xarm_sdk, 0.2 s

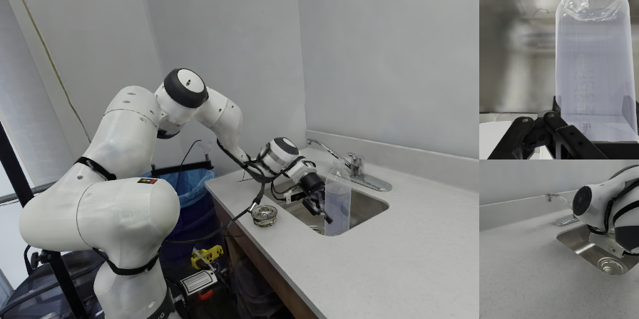R 569 8 -21, -9 -87 -49, 100 -9 -2, 65. Camera 69 -427 430, 40 86 -32, 87 -47 -17
arm.set_servo_cartesian([568.6, 8.4, -20.8, -177.5, 60.5, 86.9])
arm.set_gripper_position(630)

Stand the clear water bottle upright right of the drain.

arm.set_servo_cartesian([589.6, 9.5, -17.8, -182.6, 65.2, 84.3])
arm.set_gripper_position(242)
